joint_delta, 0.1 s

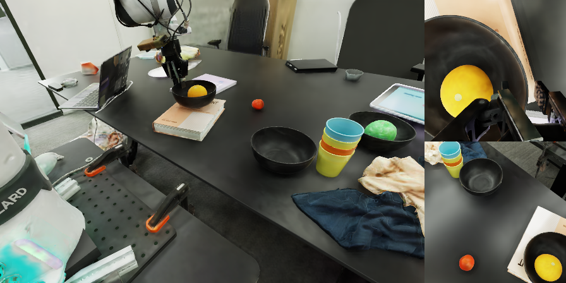R joints 18 48 17 -89 -28 124 48, 578 319 101, -2 -22 -97, 0 97 -22, 35. Camera 57 -314 405, 60 54 -59, 65 -76 -2

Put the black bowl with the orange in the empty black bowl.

R499501500498498517502499
